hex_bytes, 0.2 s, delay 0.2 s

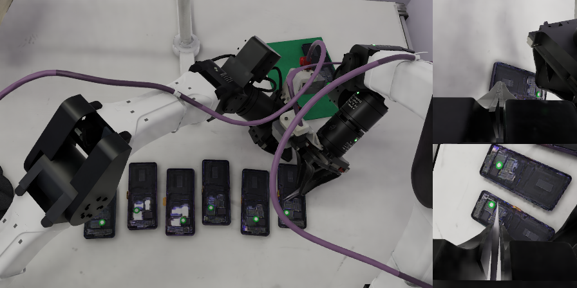R 228 668 251, -56 65 -51, -39 33 86, 8. L 213 678 321, 83 50 -24, 11 -57 -81, 0. Camera 722, 10 89 44, 99 -11 0

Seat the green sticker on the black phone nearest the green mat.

800800800800800800FFF7F8807808800800800FFF
